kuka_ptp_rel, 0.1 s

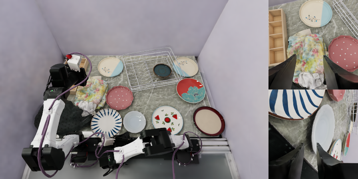R joints 102 129 82 -60 62 38, 63 40 37, 89 6 -45, 45 -31 84, 26. L joints 2 59 59 -27 16 8, 326 281 280, 87 -23 -43, -26 -97 0, 54. Camera -174 3 955, 52 -2 -85, -1 -100 2

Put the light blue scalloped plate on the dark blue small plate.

R: GRIP(26.8)
L: GRIP(54.0)
